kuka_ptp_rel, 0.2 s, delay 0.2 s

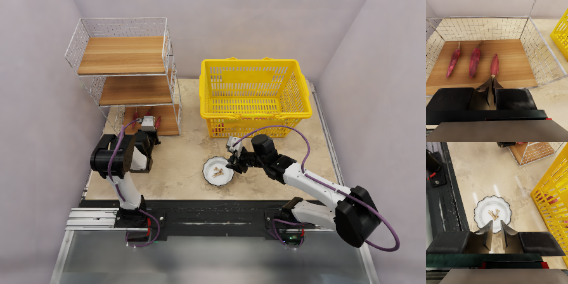R joints 39 64 33 -4 -28 -18, 201 -54 119, 26 82 -52, 95 -32 -1, 22. L joints -1 106 22 70 0 -1, 406 292 36, 97 -2 -26, -2 -100 2, 5. Camera -162 17 957, 48 -1 -88, 0 -100 1

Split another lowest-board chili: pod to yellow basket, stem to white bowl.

R: PTP_REL {A1 -1.11, A2 2.57, A3 2.34, A4 -1.75, A5 -2.63, A6 -3.08}
L: PTP_REL {A1 4.02, A2 -8.41, A3 -3.44, A4 -6.74, A5 10.38, A6 3.14}
L: GRIP(3.7)
